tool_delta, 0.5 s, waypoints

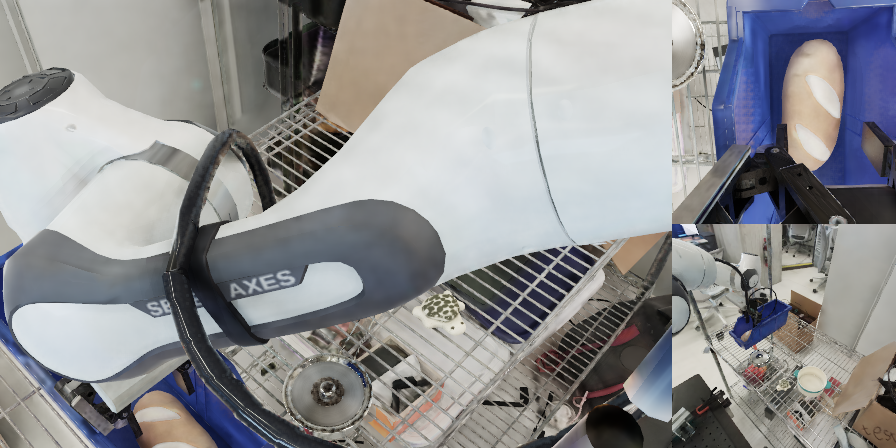R -170 613 337, 9 99 -9, -69 -1 -73, 58. Camera 718, 0 73 68, 100 0 0

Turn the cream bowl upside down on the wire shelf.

R523430406509494531500
